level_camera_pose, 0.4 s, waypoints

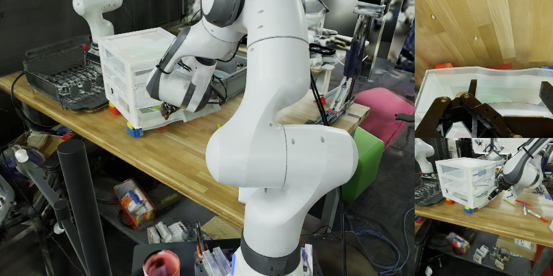R -115 688 1228, -30 83 48, -84 0 -54, 75. Camera 793, 0 54 84, 100 0 0
R471672557470583548416500446075

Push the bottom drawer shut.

R468675563470583547416500446076
